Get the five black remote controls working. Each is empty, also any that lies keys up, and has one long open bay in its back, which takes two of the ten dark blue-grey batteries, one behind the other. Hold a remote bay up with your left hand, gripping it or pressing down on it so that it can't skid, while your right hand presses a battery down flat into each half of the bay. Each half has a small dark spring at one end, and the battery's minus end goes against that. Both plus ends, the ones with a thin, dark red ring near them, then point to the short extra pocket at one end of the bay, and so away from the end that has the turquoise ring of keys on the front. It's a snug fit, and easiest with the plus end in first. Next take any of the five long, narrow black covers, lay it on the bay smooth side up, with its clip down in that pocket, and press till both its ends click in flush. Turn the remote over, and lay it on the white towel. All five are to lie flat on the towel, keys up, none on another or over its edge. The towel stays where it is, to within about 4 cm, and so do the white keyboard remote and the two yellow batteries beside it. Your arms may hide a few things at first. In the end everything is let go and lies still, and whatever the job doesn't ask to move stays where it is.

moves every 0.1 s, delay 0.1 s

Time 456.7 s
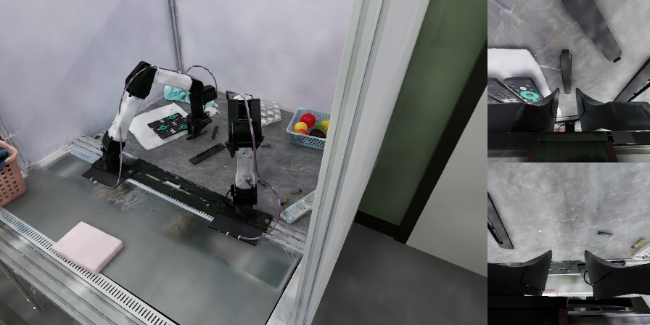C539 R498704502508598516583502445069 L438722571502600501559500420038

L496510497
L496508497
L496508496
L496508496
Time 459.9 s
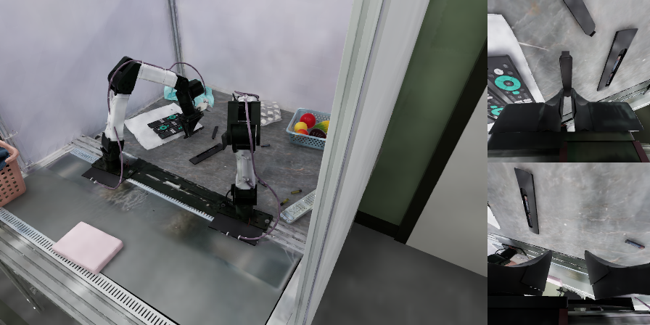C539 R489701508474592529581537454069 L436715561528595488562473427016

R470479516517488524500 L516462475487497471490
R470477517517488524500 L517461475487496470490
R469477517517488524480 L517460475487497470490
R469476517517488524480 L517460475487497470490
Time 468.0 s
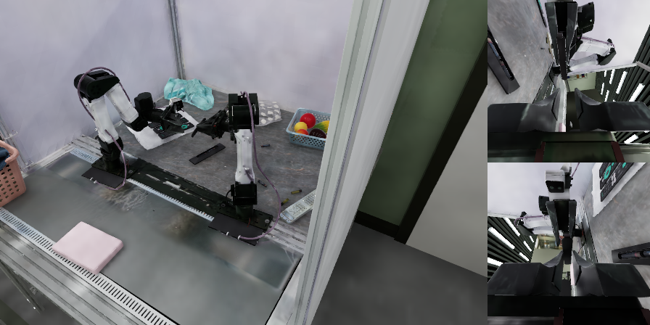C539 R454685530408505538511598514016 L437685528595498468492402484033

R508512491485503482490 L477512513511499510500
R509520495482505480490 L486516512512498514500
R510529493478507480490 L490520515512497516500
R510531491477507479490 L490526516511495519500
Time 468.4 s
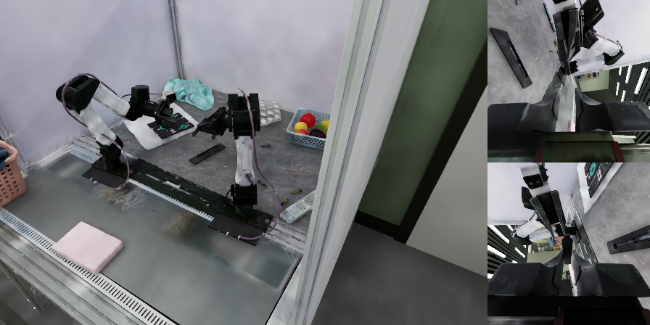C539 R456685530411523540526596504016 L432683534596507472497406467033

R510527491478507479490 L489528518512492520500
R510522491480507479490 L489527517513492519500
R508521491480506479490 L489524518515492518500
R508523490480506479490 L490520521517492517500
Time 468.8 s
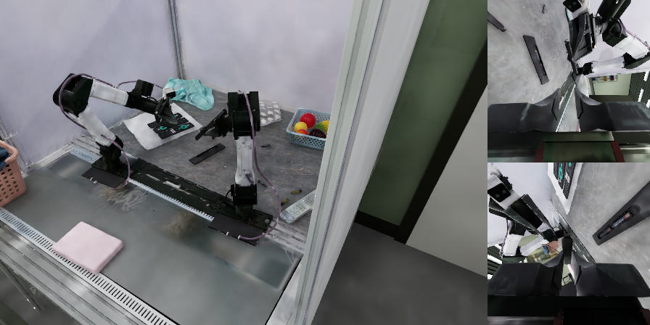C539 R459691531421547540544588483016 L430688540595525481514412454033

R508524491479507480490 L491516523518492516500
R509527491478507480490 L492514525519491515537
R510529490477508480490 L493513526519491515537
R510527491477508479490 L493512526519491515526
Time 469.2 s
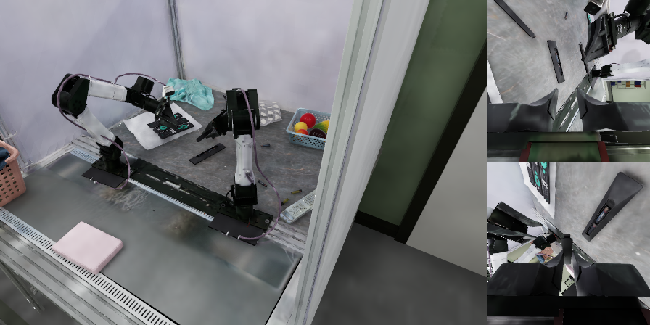C539 R461694531433564537556577469016 L427692545592540493528423442044

R510525491478508479490 L494510527519491514500
R510523491478509480490 L495509526520492514500
R511523490477509480490 L496508527520492514500
R512523488477510480490 L496507528521492514500
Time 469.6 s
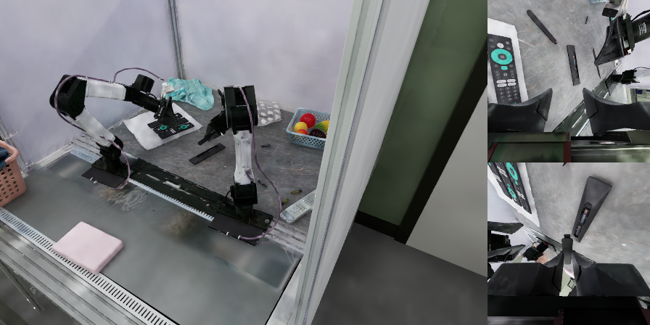C539 R463701532451583527568556452016 L425696553584553510545442432070

R512523489477510479490 L496506530521491514500
R512522487477510479490 L495505531521491513500
R512521487477510479490 L496503533522490512500
R512520486478510480490 L497501533522491511500
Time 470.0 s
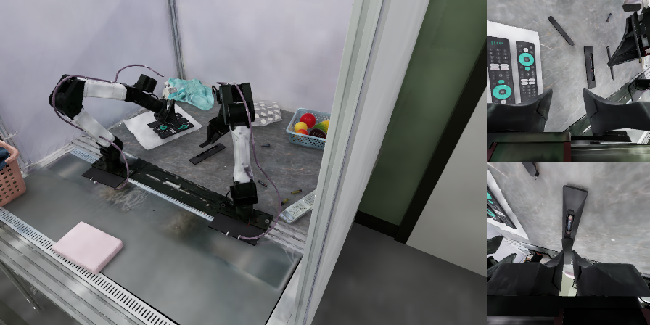C539 R465705533467593517572536441016 L423699558575561523555460427070

R512517485479510482490 L499499531521492509500
R511514484481509484490 L500499528518492507500
R509509484486507488490 L501499522513494504500
R508508484487506490490 L501501519511495504500
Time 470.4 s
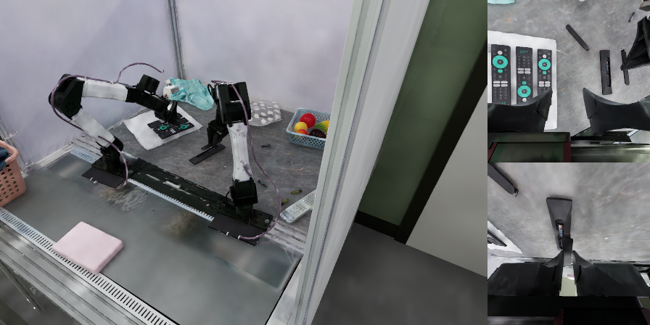C539 R467710534484599504571514431016 L421699565566564540563482425070

R507507484488505490490 L501503517510495504500
R505508487487505490490 L501505516510496504500
R505509487487505490490 L501506515509496505500
R505509485487505490490 L500509514508496505500
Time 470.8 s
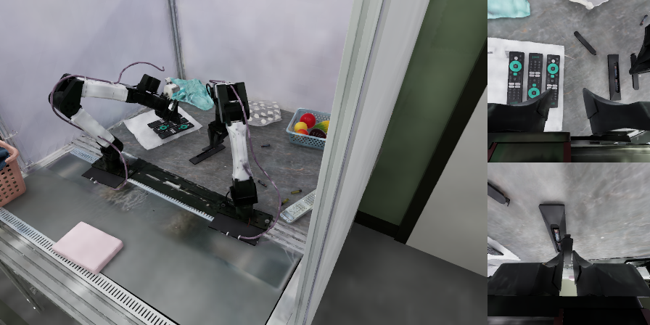C539 R469711533491600499570506429016 L421698568562562548566491426070

R505506484489504492490 L500510510505497504500
R505503485491503494490 L501509507503497502500
R503501486493502495490 L501509505
R503501487494502496490 L502509503
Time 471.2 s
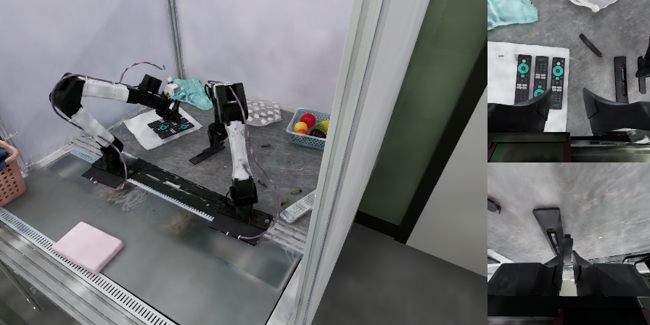C539 R469713533496600493568497427016 L420698571559561553568498427070

R502502487494502497490 L502510502
R502502487494502497490 L502510501
R501502488494501498490 L502509500
R501502491495501498490 L502506500
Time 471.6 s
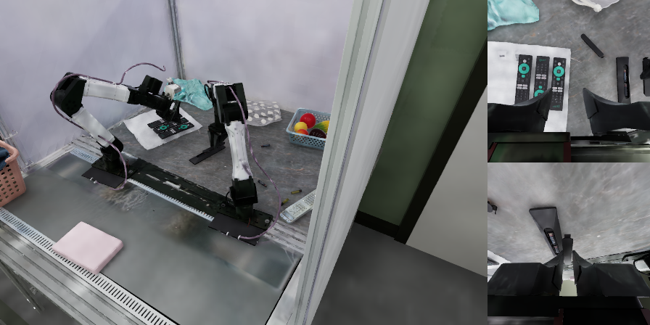C539 R469713532498600491567495426016 L420699572558561554569499427070

R501502494497500499490
R501501498
hold
hold
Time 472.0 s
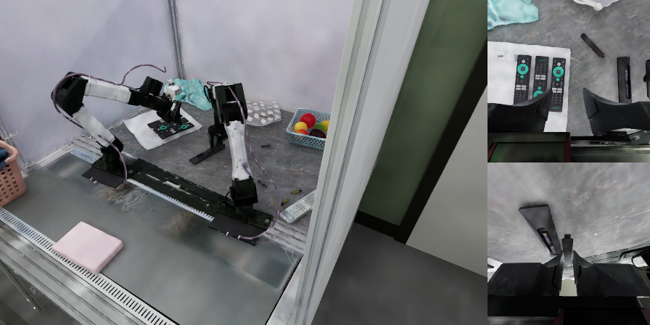C539 R470713530499599487567491426016 L421700572558561554569499427070

hold
hold
hold
hold
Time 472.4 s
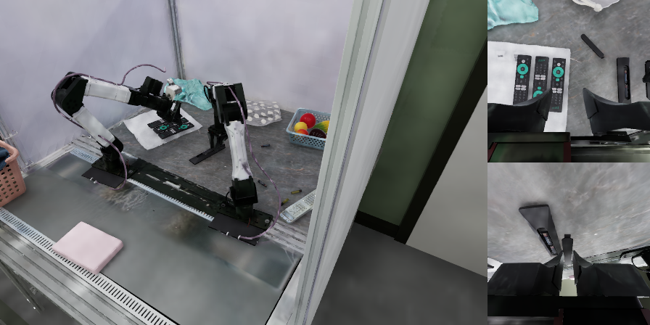C539 R470713530499599487567491426016 L421700572558561554569499428070

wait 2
R491501508505498501490
R484502513508497502490
R479503518511496502490
R479503519512495502490
R483503518511497502490
R488505516508498502490
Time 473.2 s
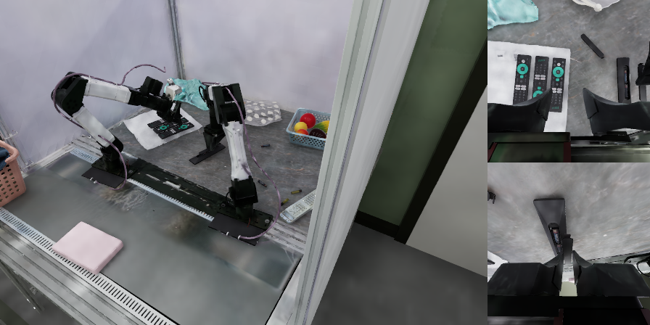C539 R464714532498600494570497429016 L421700572558561554569499428070

R491506513506499501490
R493508511505499501490
R493508509504499500490
R495511506502500500490
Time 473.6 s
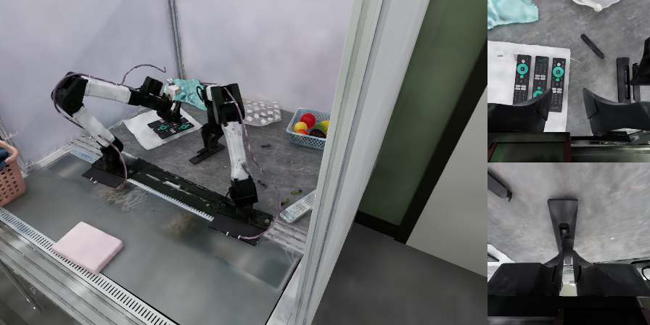C539 R462715535497600499572501430016 L421700572558561554569499428070

R497514504500500500490
R499514502499500499490
R499512502
R499509502
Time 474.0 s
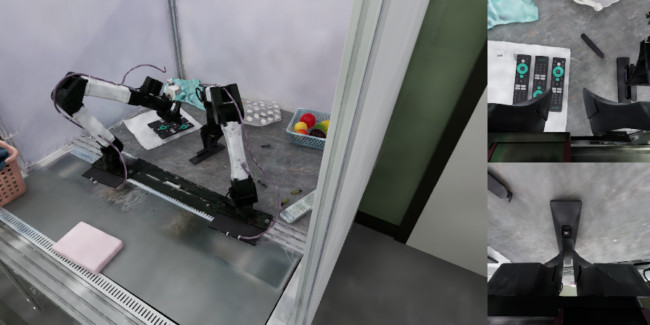C539 R462717535498600499572501431016 L421700572558561554569499428070

R499506502
R498505503
R498505503
R499505502
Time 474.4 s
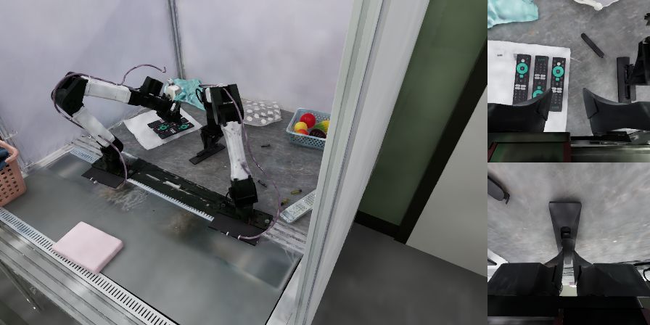C539 R462717535498600498572500431016 L421700572558561554569499428070

R499504501
R500503500
hold
R500501498
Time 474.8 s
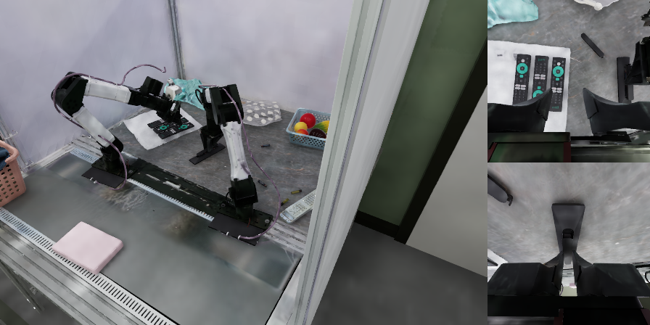C539 R461718536498600499572501431016 L421700572558561554569499428070

R501501498
R501501498
R501501498
R501501498
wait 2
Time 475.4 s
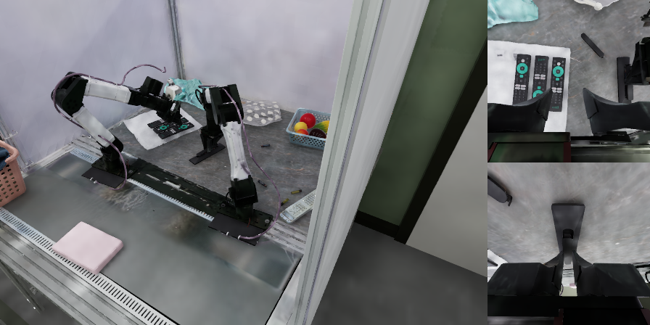C539 R461719536498600499572501431016 L421700572558561554569499428070

hold
hold
hold
R501500501
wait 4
R501500502
R501500502
R501499502
R501498502
R500497503
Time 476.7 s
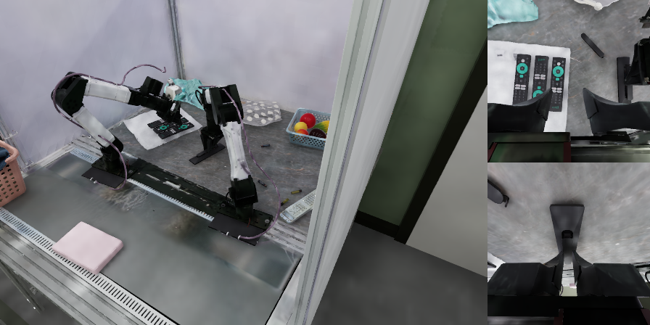C539 R461719536499600498572500431016 L421700572558561554569499428070

R499498503
R499498503
R499498503
R499498503
R499498503
R499498502
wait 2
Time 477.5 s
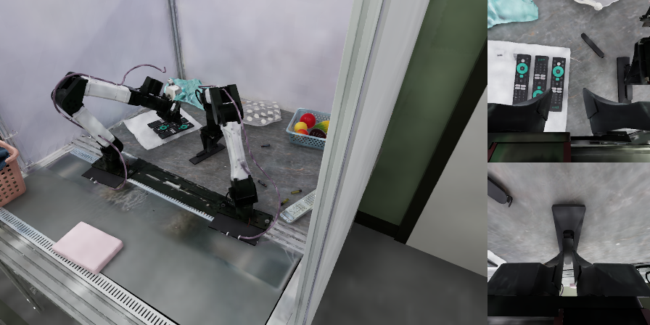C539 R461719536498600499572501431016 L421700572558561554569499428070

hold
R500499500500500501514
R500499500500501501512
R500499500500500501511
hold
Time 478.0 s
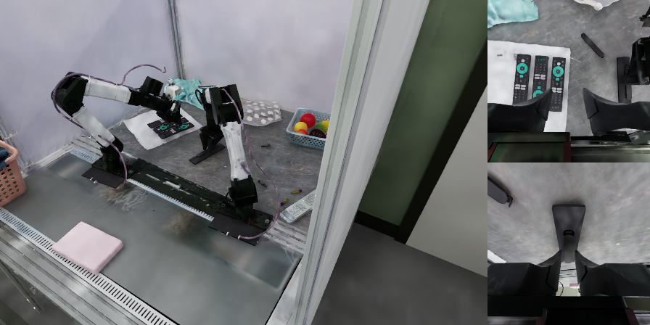C539 R461719536498600499572501431027 L421700572558561554569499428070

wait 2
R499486502504500502500
R498473504507500503500
R499474504507500503500
R499475504507500503500
R499480503505500502500
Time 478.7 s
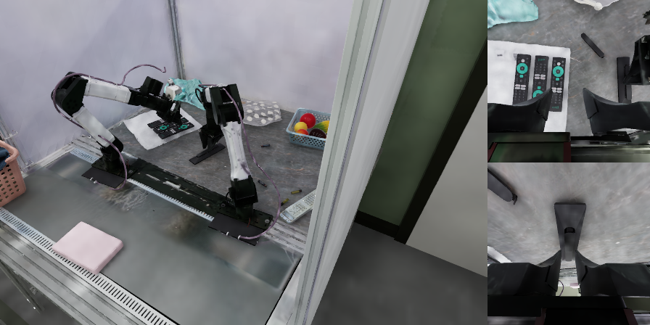C539 R461717537497600501572503431027 L421700572558561554569499428070

R500487501503500501500
R500490500502500501472
R500490500502500501472
R500490500502500501482
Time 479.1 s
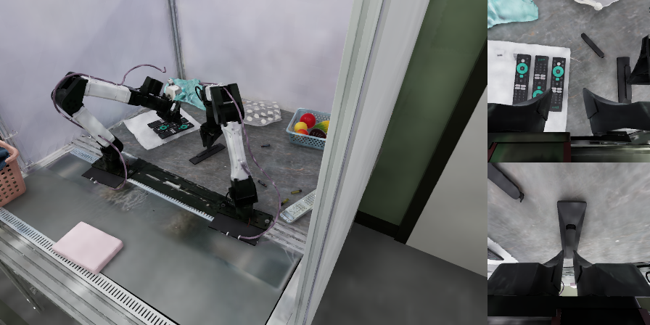C539 R461715537497600503572505431009 L421700572558561554569499428070

R500491500
R500494500
R500498500
R496504495
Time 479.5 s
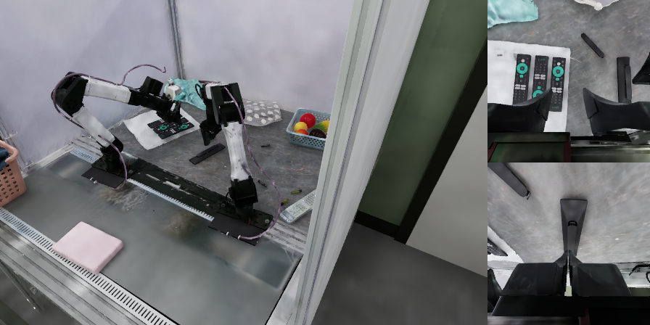C539 R461712538496600506572507431000 L421700572558561554569499428070

R492508490499501499500
R489510486
R488512483
R487511485
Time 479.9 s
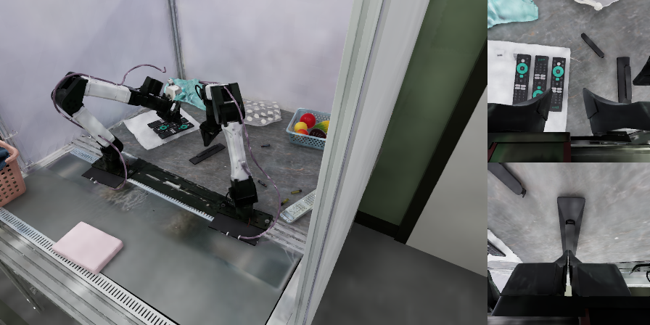C539 R460713536496600505572506431000 L421700572558561554569499428070

R489509491
R491508493
R492508493500502498500
R492509490
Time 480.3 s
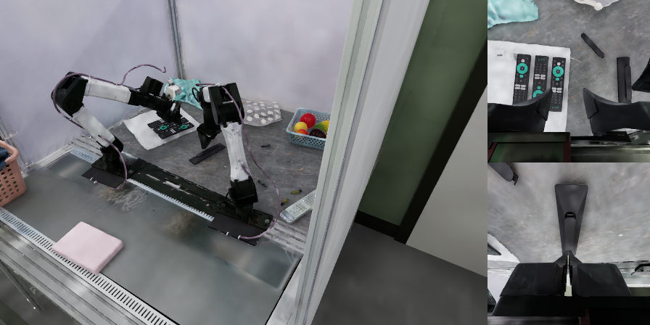C539 R458714533496600505572507431000 L421700572558561554569499428070

R491510489
R492509490
R495508493
R497507495
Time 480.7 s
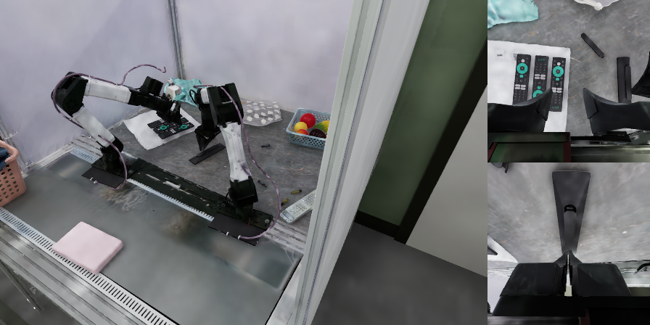C539 R456715531496600505572506431000 L421700572558561554569499428070

R498507496
R499506496
R499506495
R499506496
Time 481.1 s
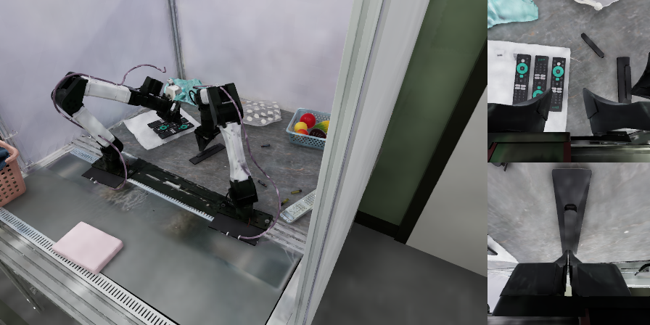C539 R455715531496600505571506430000 L421700572558561554569499428070

R499504498
R500501500
hold
hold
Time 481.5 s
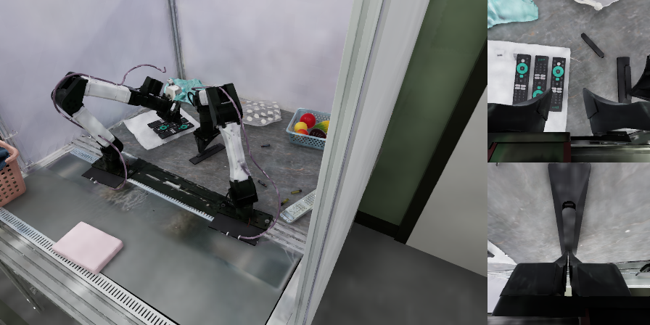C539 R455716530498600505571505430000 L421700572558561554569499428070

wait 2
R501505498498500499500
R502510497497500499500
R502515496495500498500
R503519495494500498500
R503523494493500497500
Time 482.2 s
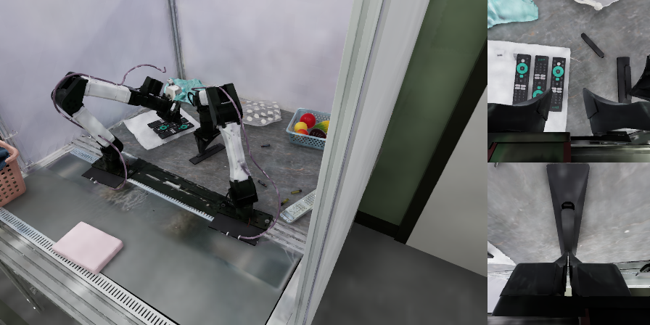C539 R455717530498600505571505430000 L421700572558561554569499428070

R503528493492500497500
R504535491490501496500
R505537490489500496500
R506540488488500495500
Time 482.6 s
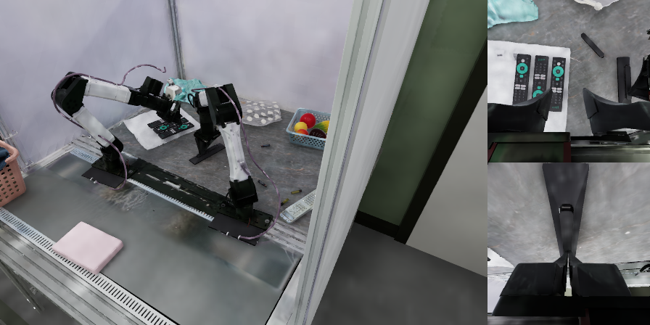C539 R455718530499600503571503430000 L421700572558561554569499428070

R506543487487500495500
R507546486486500494500
R507548485486500494500
R508550484486500494500
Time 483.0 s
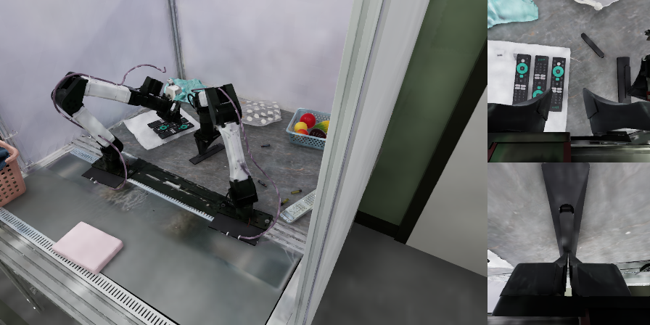C539 R455719530499600501571502429000 L421700572558561554569499428070

R508550483486500494500
R508552482486500494500
R509554481485500493500
R509554482485500493500
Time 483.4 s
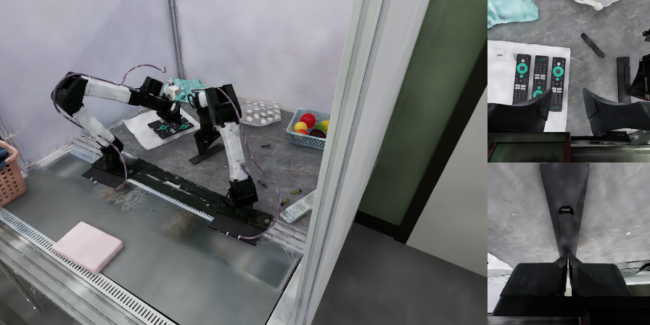C539 R455720530499600500571501429000 L421700572558561554569499428070

R508554482485500494500
R509554481486500494500
R508553482486500494500
R509554482486500494500
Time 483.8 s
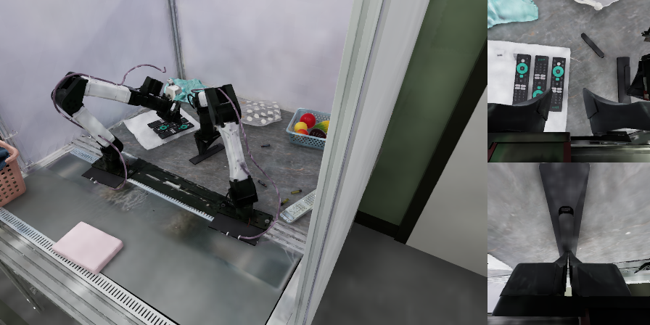C539 R455720530500600500571500429000 L421700572558561554569499428070

R509554482486500494500
R508553482486500494500
R508553482487500494500
R508554482486500494500
R509554482487500494500
R509554482487500494500
R509553482487500494500
R508553482487500494500
R500500500500500500500
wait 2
R500504499
R500503499
R501492503503500501500
R502480508506500502500
R506482512506500502500
R511484515505500502500
R514491517503499501500
R518495520
